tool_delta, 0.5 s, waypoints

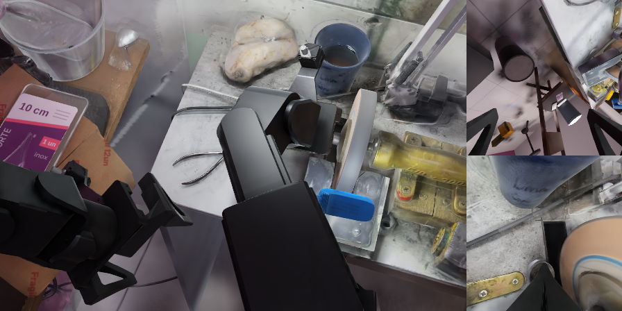R 127 691 389, 49 82 30, 84 -36 -41, 0. L -92 615 190, 56 82 6, 67 -50 55, 99. Camera 723, 0 89 45, 100 0 0

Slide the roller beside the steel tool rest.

R483493496508485494500 L500500500
